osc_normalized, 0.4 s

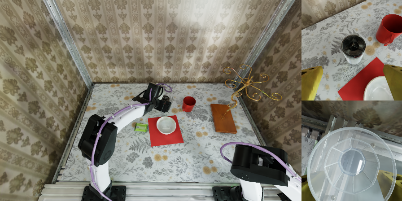R -49 -511 67, 16 -46 -88, -95 -30 -2, 79. L 451 34 159, 63 -37 -68, -51 -86 -1, 92. Camera -70 77 811, 63 2 -78, 1 -100 -1

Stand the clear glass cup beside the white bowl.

[0.000, 0.000, -0.002, -0.004, 0.001, 0.000, 0.17, 0.000, 0.000, 0.000, 0.000, 0.000, 0.000, -1.00]
